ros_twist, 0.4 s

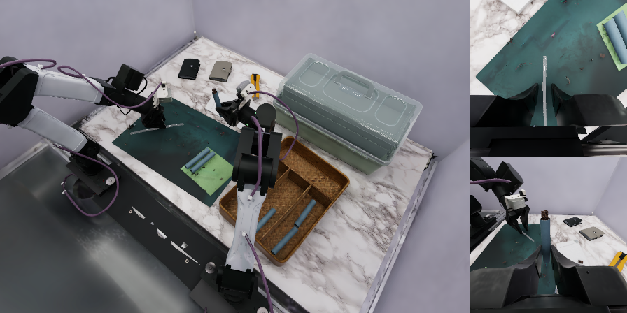R 400 71 140, -4 99 12, 100 4 2, 17. L 277 251 44, 54 -45 -71, -63 -78 1, 28. Camera -58 -349 831, 41 32 -85, 62 -79 0

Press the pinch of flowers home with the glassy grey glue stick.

right_twist: {linear: {x: 0.000, y: 0.000, z: 0.000}, angular: {x: 0.00, y: 0.00, z: 0.00}}
right_gripper: {position: 0.010}
left_twist: {linear: {x: 0.004, y: 0.001, z: -0.030}, angular: {x: 0.00, y: 0.00, z: 0.00}}
left_gripper: {position: 0.028}
